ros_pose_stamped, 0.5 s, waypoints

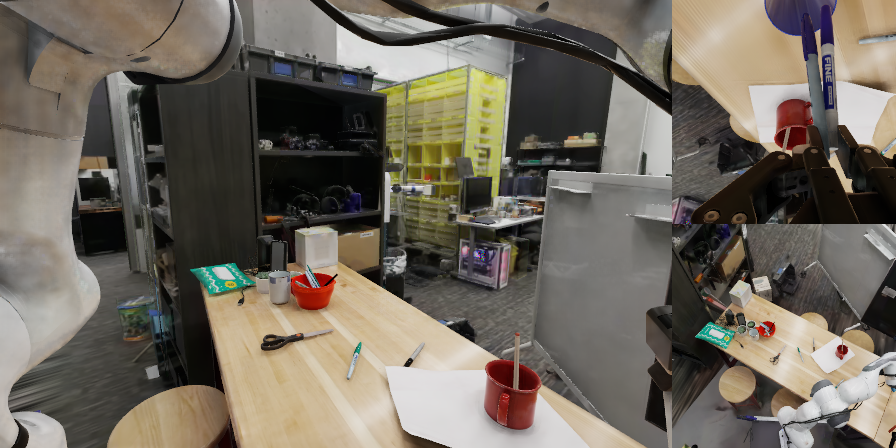R 354 -524 266, 39 26 -88, -54 84 1, 17. Camera -38 -409 460, 82 54 -19, 55 -84 0
pose: {position: {x: 0.3543, y: -0.5244, z: 0.2665}, orientation: {x: -0.272, y: 0.932, z: 0.073, w: 0.230}}
gripper: {position: 0.0171}

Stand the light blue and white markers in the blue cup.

pose: {position: {x: 0.3509, y: -0.5355, z: 0.2653}, orientation: {x: -0.271, y: 0.929, z: 0.069, w: 0.241}}
gripper: {position: 0.0000}
